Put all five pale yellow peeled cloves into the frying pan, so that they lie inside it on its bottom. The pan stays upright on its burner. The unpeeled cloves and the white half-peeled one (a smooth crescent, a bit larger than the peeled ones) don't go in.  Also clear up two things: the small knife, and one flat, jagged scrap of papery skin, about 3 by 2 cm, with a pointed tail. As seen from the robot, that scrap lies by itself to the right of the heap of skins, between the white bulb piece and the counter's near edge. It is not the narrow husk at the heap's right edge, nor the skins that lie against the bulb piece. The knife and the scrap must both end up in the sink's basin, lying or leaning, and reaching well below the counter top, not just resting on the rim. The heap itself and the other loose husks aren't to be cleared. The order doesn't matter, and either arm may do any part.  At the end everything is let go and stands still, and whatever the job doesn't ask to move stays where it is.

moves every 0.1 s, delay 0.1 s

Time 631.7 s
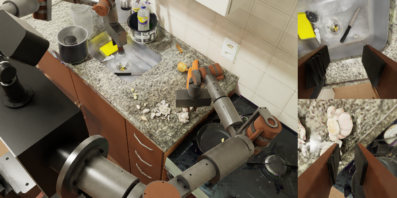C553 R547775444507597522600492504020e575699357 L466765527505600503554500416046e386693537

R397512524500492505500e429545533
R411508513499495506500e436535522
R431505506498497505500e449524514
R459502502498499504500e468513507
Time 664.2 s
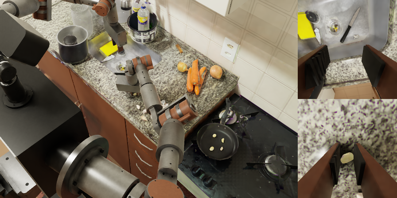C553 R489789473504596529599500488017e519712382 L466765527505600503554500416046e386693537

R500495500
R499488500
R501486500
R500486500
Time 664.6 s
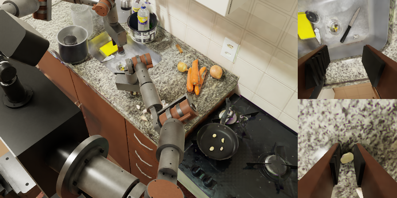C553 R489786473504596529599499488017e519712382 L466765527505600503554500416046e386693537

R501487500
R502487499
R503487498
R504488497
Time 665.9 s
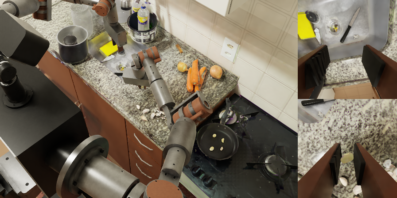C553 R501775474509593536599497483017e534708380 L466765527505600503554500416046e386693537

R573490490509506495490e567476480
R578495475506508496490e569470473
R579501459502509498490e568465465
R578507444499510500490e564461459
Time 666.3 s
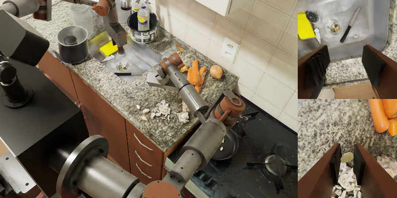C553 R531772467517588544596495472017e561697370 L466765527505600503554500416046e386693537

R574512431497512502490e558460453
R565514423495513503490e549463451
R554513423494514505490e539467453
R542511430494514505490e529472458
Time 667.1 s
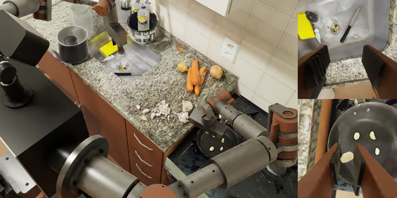C553 R570781416520594527582500443017e593674340 L466765527505600503554500416046e386693537

hold
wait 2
R502505499
R504510498
R503513497
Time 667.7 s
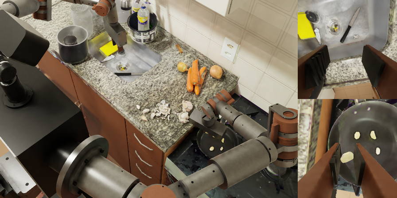C553 R570782416519594528582500443017e593674339 L466765527505600503554500416046e386693537

R502513497
R501513498
R500513499
R500513499
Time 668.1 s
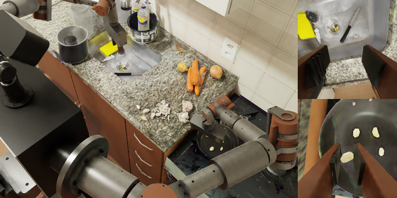C553 R571787415519594528582500443017e593678339 L466765527505600503554500416046e386693537

R500513499
R500508499
R500507499
R500509500
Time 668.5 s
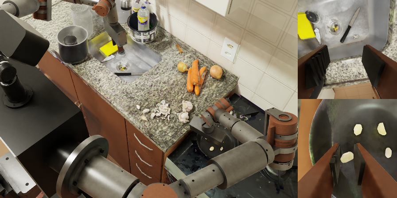C553 R571791415519594528582500443017e592680340 L466765527505600503554500416046e386693537

R499508500
R499505500500500500514
R500503500500500500510
R500496500
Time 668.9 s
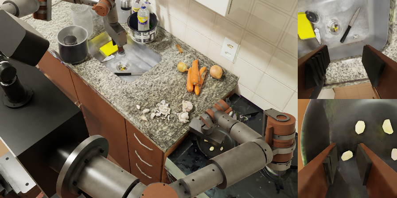C553 R571794415519594528582500443027e592682340 L466765527505600503554500416046e386693537

R500489500
R501486500501500499504
R500486500
R500486501500500500520
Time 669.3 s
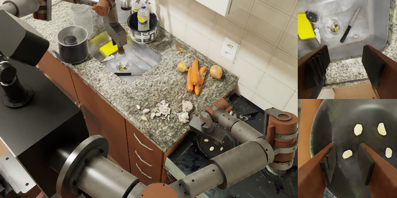C553 R571790415520594528582500443030e592680340 L466765527505600503554500416046e386693537

R501486501500500500519
R500492501
hold
hold
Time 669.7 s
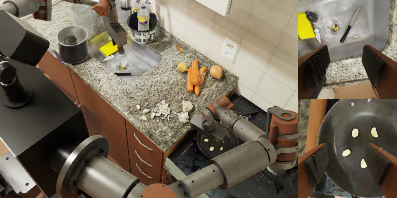C553 R571786415520594528582499443050e593676338 L466765527505600503554500416046e386693537

hold
R504487493e505491491
R509459476e513473470
R511441465e516463454
R508451472e511471461
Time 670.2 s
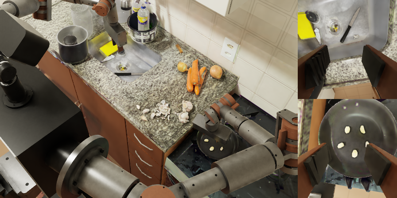C553 R573775407520594527582499443050e596671332 L466765527505600503554500416046e386693537

R504479489e504488483
R501496499
hold
hold
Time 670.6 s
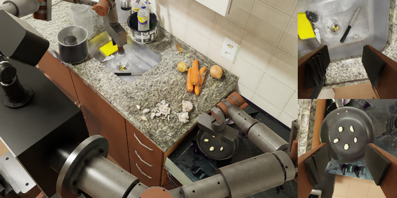C553 R575766402520594528582499443050e598664323 L466765527505600503554500416046e386693537

hold
hold
hold
hold
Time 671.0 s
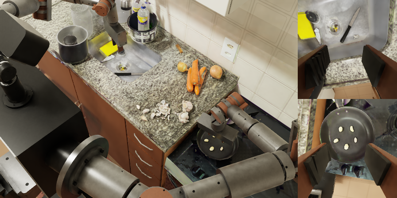C553 R575766402520594528582499443050e598664323 L466765527505600503554500416046e386693537

hold
hold
hold
hold
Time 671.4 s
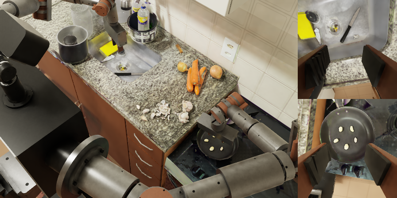C553 R575766402520594528582499443050e598664323 L466765527505600503554500416046e386693537

hold
hold
hold
hold
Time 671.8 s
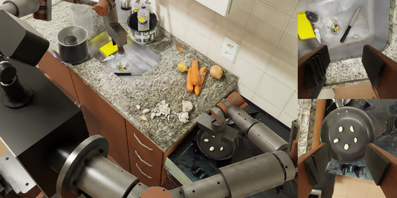C553 R575766402520594528582499443050e598664323 L466765527505600503554500416046e386693537

done
